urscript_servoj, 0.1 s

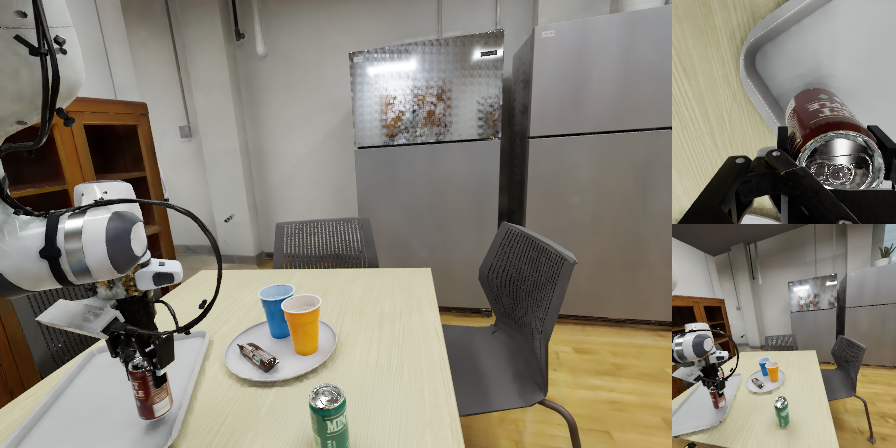R joints 5 15 16 -148 -13 162 36, 402 180 102, 0 1 -100, 9 100 1, 59. Camera -16 -327 485, 93 30 -24, 28 -96 -8
servoj([0.0811, 0.2651, 0.2851, -2.5900, -0.2331, 2.8355, 0.6322])
rq_move(83)

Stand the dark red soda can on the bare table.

servoj([0.0423, 0.1195, 0.3561, -2.6267, -0.1125, 2.7293, 0.5526])
rq_move(199)
